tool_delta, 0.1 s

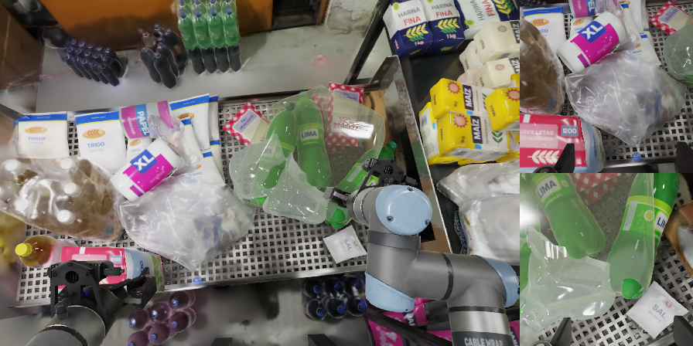R 218 798 163, -1 98 22, 91 10 -40, 87. L -260 669 5, -1 89 46, 100 0 3, 87. Camera 1082, 0 96 29, 100 0 0

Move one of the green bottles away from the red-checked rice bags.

R510446604492496513500
